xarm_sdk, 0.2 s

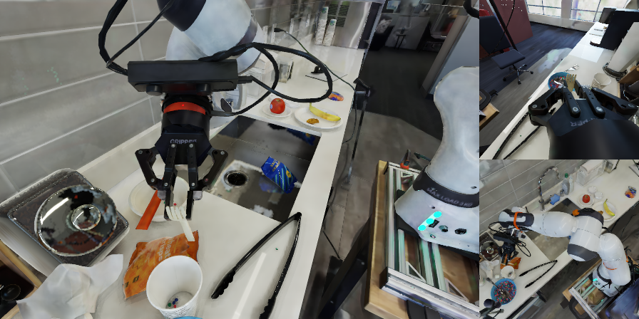R 432 484 427, -46 74 -50, 85 53 -1, 24. Camera 272 637 677, 35 -72 -60, -88 -48 6
arm.set_servo_cartesian([432.2, 484.0, 427.4, -179.2, -60.2, 121.2])
arm.set_gripper_position(235)

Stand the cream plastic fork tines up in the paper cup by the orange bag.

arm.set_servo_cartesian([432.7, 515.8, 430.0, -180.5, -62.7, 120.8])
arm.set_gripper_position(125)
